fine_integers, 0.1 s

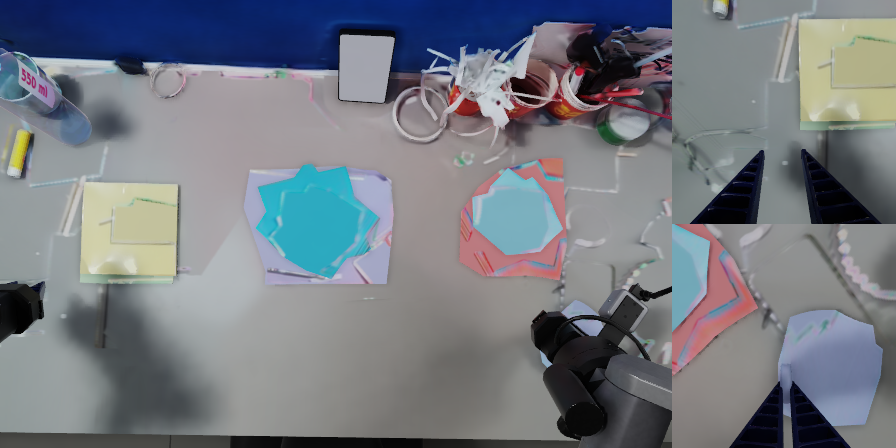R 211 -346 43, 28 -21 -94, -62 -79 -1, 9. L 261 407 107, 34 1 -94, 2 -100 0, 35. Camera 286 13 852, 9 -3 -100, 2 -100 3
21126,-34591,4331,28289,-9757,5062,851,26074,40663,10737,-30887,-302,-5437,3511

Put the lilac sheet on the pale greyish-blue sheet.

21435,-34459,4515,28308,-9751,5136,0,26062,40652,10717,-30880,-293,-5433,3586
